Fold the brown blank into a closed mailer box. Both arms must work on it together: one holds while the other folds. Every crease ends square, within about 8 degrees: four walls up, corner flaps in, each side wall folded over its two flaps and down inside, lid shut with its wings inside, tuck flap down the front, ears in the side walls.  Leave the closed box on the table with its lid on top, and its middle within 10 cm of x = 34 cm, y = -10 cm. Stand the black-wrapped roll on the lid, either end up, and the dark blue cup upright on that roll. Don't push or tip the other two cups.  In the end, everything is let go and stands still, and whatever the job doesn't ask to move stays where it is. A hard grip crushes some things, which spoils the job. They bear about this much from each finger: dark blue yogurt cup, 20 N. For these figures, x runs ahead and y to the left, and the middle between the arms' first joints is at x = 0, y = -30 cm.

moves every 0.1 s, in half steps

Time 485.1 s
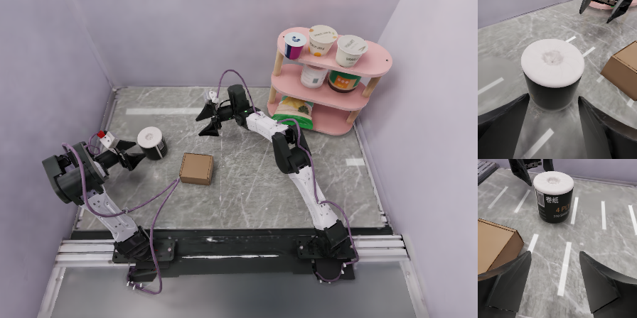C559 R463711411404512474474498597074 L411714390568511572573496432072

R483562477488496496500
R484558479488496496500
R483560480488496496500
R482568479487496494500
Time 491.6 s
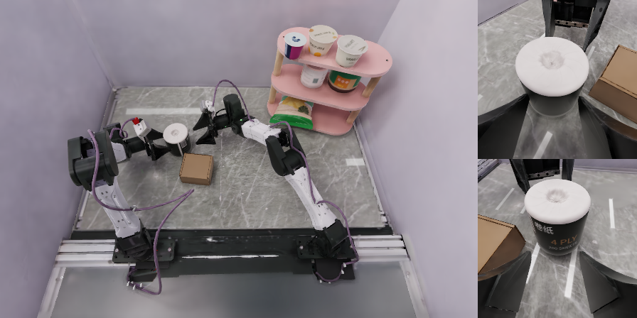C559 R460720408405512472472503596074 L437717399586514549550499413072

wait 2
R490502499
R479500497 L498498501
R472500497
R463500498
R458504494
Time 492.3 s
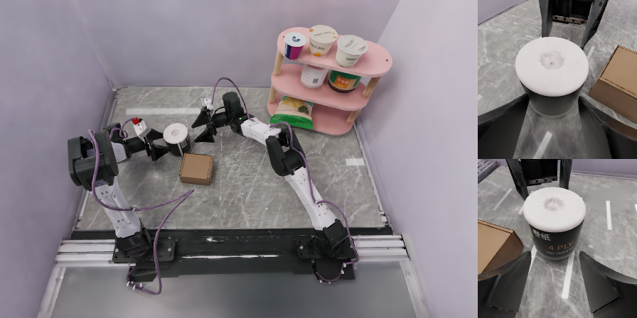C559 R458717409404511473473500596074 L437717399586514549549499413072

R460520490
R471536488492500495500
R477544491490500492500
R481542493490502492500
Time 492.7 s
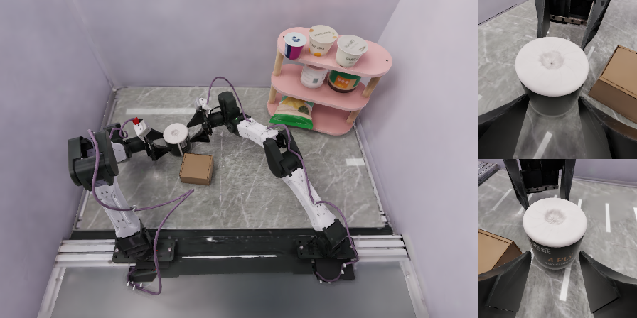C559 R454716408405511472472499596074 L437717399586514549549499413072

R478536495491502494500
R475534490494500494500
R474532488494500494500 L502500503
R478534488492500495500 L505500504
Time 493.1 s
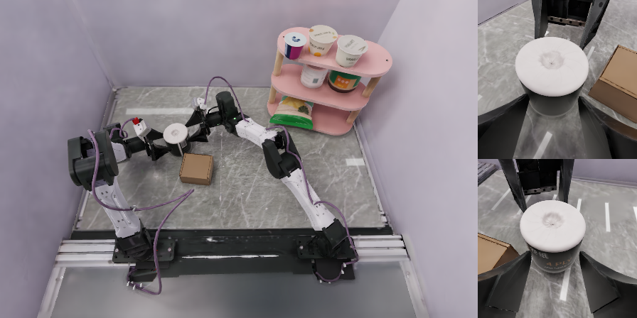C559 R452716408405511472472499596074 L437717399586514549549499413072

R481536489492500495500 L506500506
R483536492492500495500 L508500505
R486536493494500494500 L508500505
R487536494495500496500 L507502503
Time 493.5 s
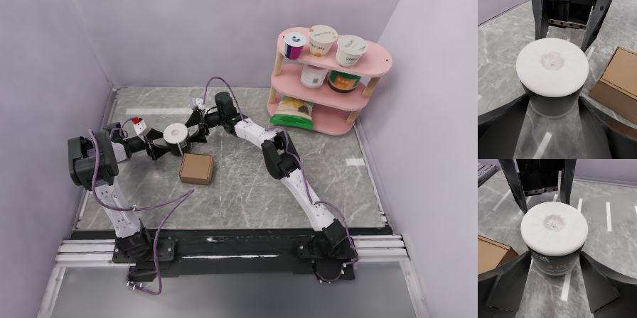C559 R451716407405511472472500596074 L437716400586514549549499413072

R486534493495500496500 L507502503
R487534494495500496500 L507502503
R487534494495500496500 L507504503
R488534493495500496500 L506504501
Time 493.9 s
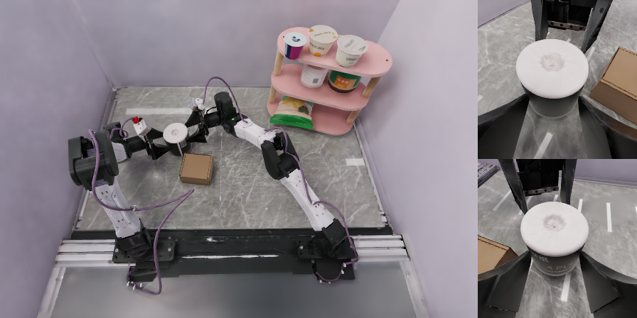C559 R451716407405511472472500596074 L437716400586514549550500413072

R491532489495500496500 L506504501
R494530490494500494500 L506504498
R494526490495500496500 L505504497
R494524490495500496500 L505504497
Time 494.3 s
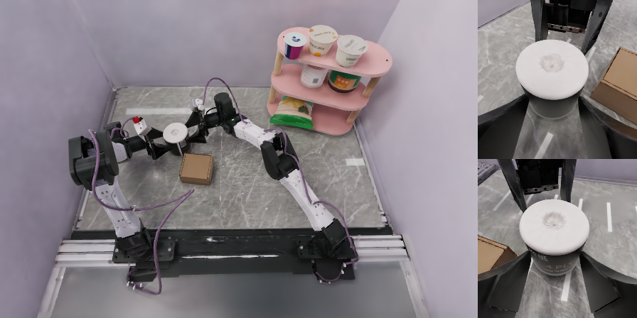C559 R451717408405511472472500596075 L437716400586514549550500413072

R494520490495500496500 L505504497
R495518489 L503504498
R496514490 L503504498
R496512490 L502504496
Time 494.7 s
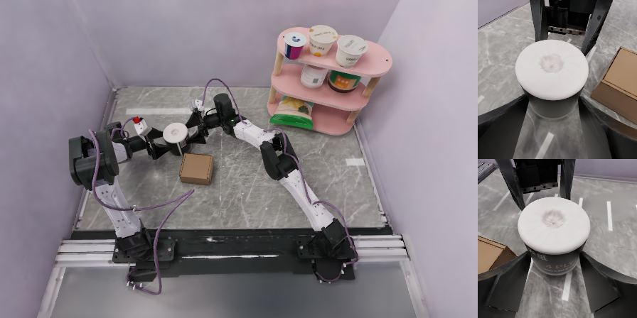C559 R450719407405511472472501596075 L438716400586514549550500413072

R496510490 L502504496
R499510491 L502504496
R499508491 L502502496
R499508491 L502502496
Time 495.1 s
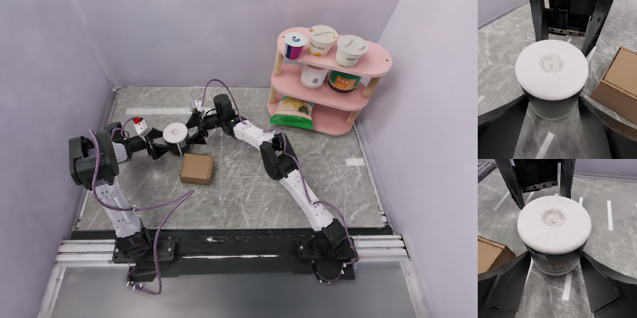C559 R450719407405512473473502596075 L438716400586514549550501413072

R498504494 L502502496
R498502494 L502502496
R498502494 L502502496
R500500493
R500500496
R500500496
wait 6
R498498497 L503502498
R495498496 L504502500
R495498496 L504500500
R495498496 L504500500
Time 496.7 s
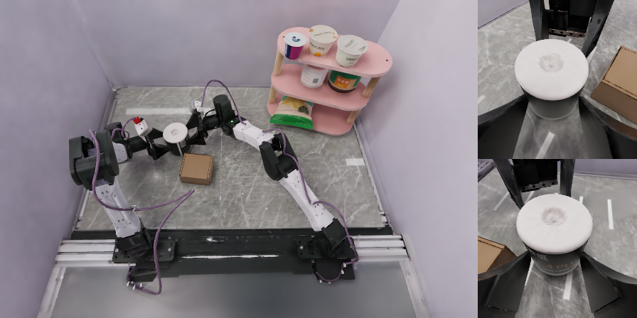C559 R450720407405512473473502596075 L438717400586514550550501413072

R495498496 L504500500
R496498498 L504500500
R495498496 L504500500
R495498496 L504500500
R496498498 L504500500
R496498498
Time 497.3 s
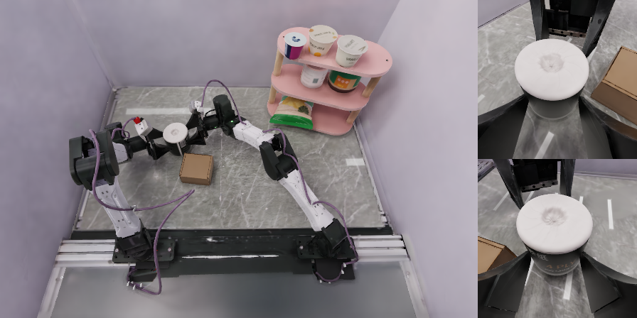C559 R450720407405512473473503596075 L438717401585514550550500414072

R495498496 L504500500
R496498498 L504500500
R495498496
R496498498
R496498498 L503500498
R496498498 L504500500
R497498495 L504500500
R495492496 L504494500
R495486496 L504488500
R495482496 L504482500
R495476496 L504478500
R495460496 L504464500
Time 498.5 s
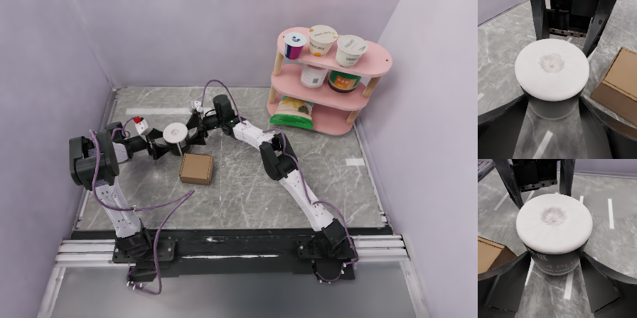C559 R450720407405513473473503596075 L438717401585515550551499414073

R495446496 L504450500
R493432497 L504436500
R494418499505500504500 L504424502509504499500
R494402502508500505500 L502412506513506499500
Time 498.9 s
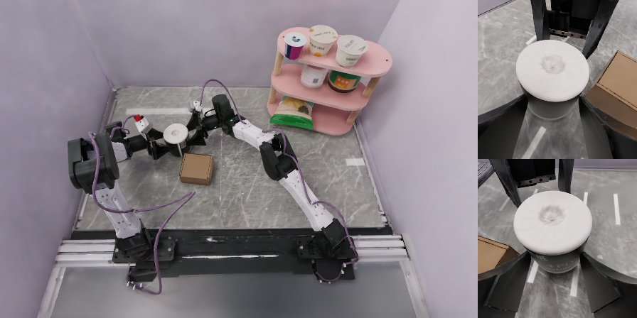C559 R450720406405515472473509596075 L438715399584519551553493415073

R493388504512500507500 L501402509519506500500
R493374507514500510500 L499394513522508500500
R491360513519502514500 L498390515524508501500
R495352515525502517500 L500394514524508501500
